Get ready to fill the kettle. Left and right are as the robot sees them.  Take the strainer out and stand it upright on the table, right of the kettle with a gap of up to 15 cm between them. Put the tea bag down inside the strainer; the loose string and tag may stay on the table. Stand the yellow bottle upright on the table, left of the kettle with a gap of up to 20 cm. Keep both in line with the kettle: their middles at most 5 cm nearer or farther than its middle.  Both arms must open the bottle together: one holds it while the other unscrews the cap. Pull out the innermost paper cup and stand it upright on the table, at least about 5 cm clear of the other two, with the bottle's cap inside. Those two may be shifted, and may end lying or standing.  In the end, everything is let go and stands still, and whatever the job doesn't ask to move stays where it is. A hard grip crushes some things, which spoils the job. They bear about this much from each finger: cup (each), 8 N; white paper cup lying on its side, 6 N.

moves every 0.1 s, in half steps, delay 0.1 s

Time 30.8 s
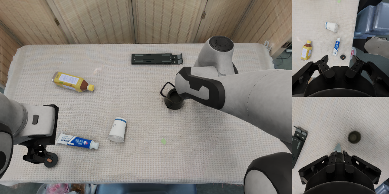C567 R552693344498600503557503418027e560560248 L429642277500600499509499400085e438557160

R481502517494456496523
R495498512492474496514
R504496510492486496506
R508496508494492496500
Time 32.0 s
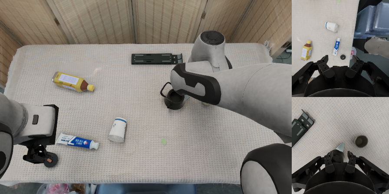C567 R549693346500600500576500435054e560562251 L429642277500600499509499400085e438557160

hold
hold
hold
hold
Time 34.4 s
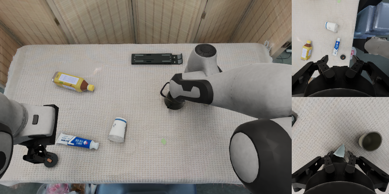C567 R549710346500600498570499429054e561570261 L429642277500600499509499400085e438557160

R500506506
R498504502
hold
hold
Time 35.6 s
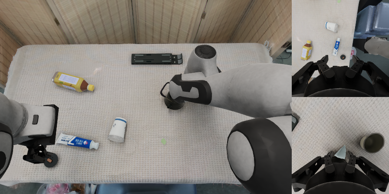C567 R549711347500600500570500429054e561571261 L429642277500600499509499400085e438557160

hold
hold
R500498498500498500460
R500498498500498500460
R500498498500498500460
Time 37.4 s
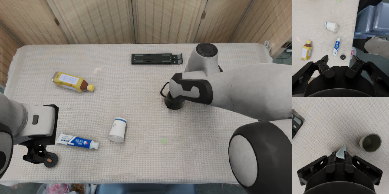C567 R549706348500600501570501429028e561568258 L429642277500600499509499400085e438557160

R558402469
R580442460
R594482453
R570504461494500500490
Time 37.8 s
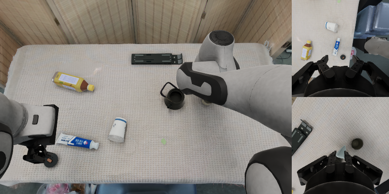C567 R558691346500600502571502429028e562561249 L429642277500600499509499400085e438557160

R566512465494500500490
R559510471
R559506477
R559504481
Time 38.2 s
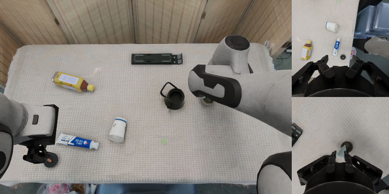C567 R568693341500600500571500429028e565560247 L429642277500600499509499400085e438557160

R547502486
R530510491
R518518495
R510522498
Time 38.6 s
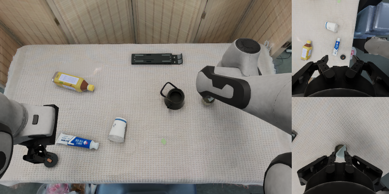C567 R573693339500600499571500429028e566560246 L429642277500600499509499400085e438557160

R508524500
R510526504
R512528507
R512532507
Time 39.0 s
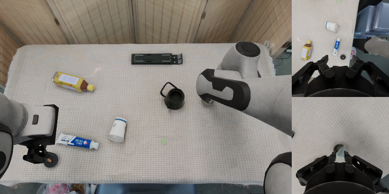C567 R574695337500600500571500429028e566560246 L429642277500600499509499400085e438557160

R512530509
R510524508
R508518510
R508514510
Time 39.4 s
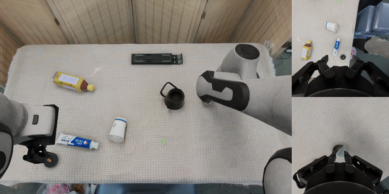C567 R574697337500600500570500429028e567560247 L429642277500600499509499400085e438557160

R508512510
R508512510
R508512510
R508510510
R506506510
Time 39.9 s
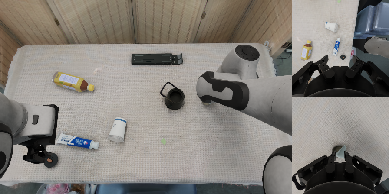C567 R575698337500600500570500429028e567561248 L429642277500600499509499400085e438557160

R504500510
R502498506
R500498502
R500498500
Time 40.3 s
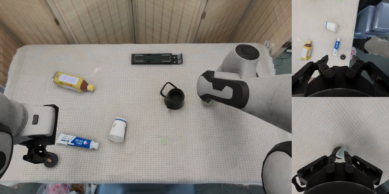C567 R575699339499600500570501429028e567562249 L429642277500600499509499400085e438557160

hold
hold
hold
hold
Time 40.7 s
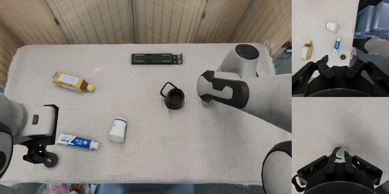C567 R575699339500600500571500429028e567562249 L429642277500600499509499400085e438557161

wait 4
R494500500 L492518532500504504500
R488502503 L487538563502510508500
R486506505 L477566611501516516500
R482510507 L471588645499522520500
R486512507 L468602667497526524500
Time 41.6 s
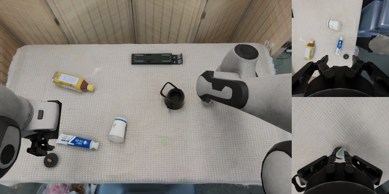C567 R575699339500600500571500430028e567562249 L427646285496600502506503400085e437554168

R490512508 L465610681497526524500
R494508506 L463612686497526524500
R496504506 L461610688497526522500
R496502506500502500522 L461610688499524522500
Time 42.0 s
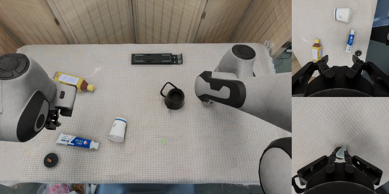C567 R574701339500600499571500430028e567563251 L423661308484599504492503400085e436549197

R496500506500502500522 L463608690501522522500
R496500506500502500522 L465608690501520522500
R496500504500502500514 L467608691503520522500
R496500502500502500505 L469600675503518520500
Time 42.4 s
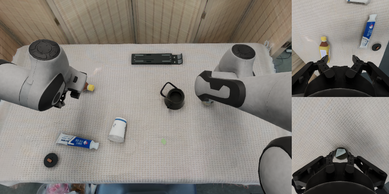C567 R573701340500600500571500429050e567563251 L417677335472596507477500403085e432556228

L472590659503516518500
R498470500 L478570625503510514500
R500438498 L483550599505508512500
R494392496500504500500 L489528566506504508500
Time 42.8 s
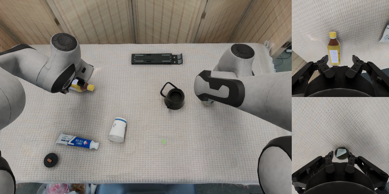C567 R573700340500600499570500429050e567562250 L414688351467594509470499405085e430565245

R486352491500508500500 L492512542506502506500
R457338480502524500507 L495502526
R429338471502538502507 L495498518
R398358461502554502500 L497498516
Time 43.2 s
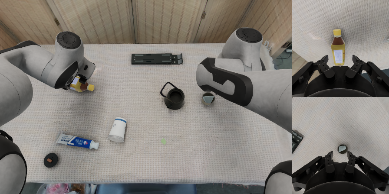C567 R570680342502600500564499423057e564557241 L413690356465593510469499405085e430569250

R380376456500562504500 L497500514
R372390452500568504500 L497502512
R374398452500572504500 L500504508
R390408457502566504500 L500504504
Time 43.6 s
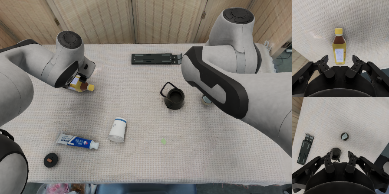C567 R553664338502600500540499408057e559552230 L413690357464593511469500405085e431569250

R406418461502558504500
R431436469500544504500
R451454474500534506500
R473472481500520506500
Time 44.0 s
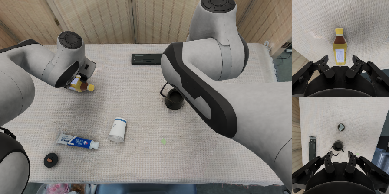C567 R539653335503600500513500401057e556550223 L413690358464593512469500405085e431570251

R487486483498512506500
R495492486498506506500
R495494486498504506500
R495494488498502506500
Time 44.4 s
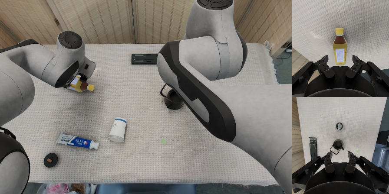C567 R537651334502600500507500400057e555550221 L413690358464593512469500405085e431570251

R495494488498502506500
R496494490
R500494492
R502496494
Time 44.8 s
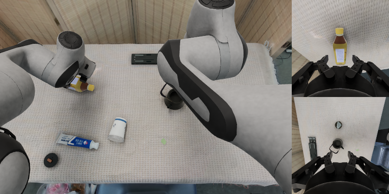C567 R536650333500600499505499400057e555550221 L413690358464593512469500405085e431570251

R504498496
R504502496
R504504496
R504504498
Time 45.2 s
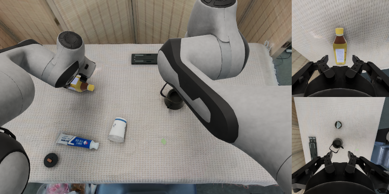C567 R536650333500600499505499400057e555550220 L413690358464593512469500405085e431570251

R502504498
R502504498
hold
hold
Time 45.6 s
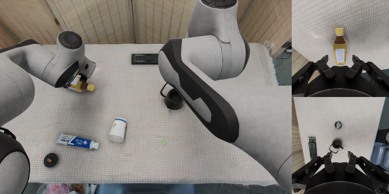C567 R537650333500600499506499400057e555550220 L413690358464593512469500405085e431570251

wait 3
L488526505
L475548513498498500500
L475552515
L473566517
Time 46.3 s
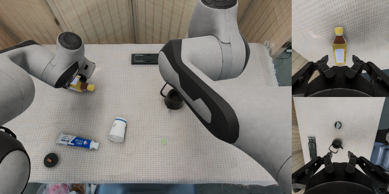C567 R537650332500600499506499400057e555550220 L412692357464593511469499405085e431571252

L475566521
L477562521
L483546521
L485540521
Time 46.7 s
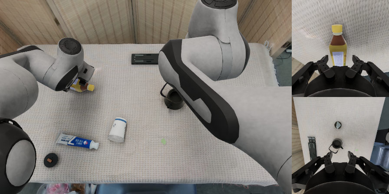C567 R537650332500600499506499400057e555550220 L409700357464593510469498405085e430574255

L485534519
L485532519
L485532517
L487532517
